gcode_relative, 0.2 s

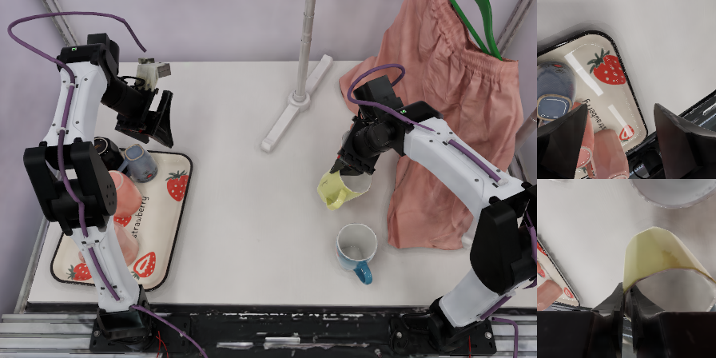R 316 -102 145, 32 32 -89, -37 -83 -43, 7. L 385 288 158, 14 -45 -88, -41 -84 36, 72. Camera -170 17 948, 50 3 -87, 1 -100 -3

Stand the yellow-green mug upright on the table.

T1 G91 G1 X1.6 Y-1.6 Z-4.9 A-6.2 B1.8 C-1.3 S0.0
T2 G91 G1 X7.9 Y17.4 Z-3.2 A6.9 B0.0 C-3.1 S71.1
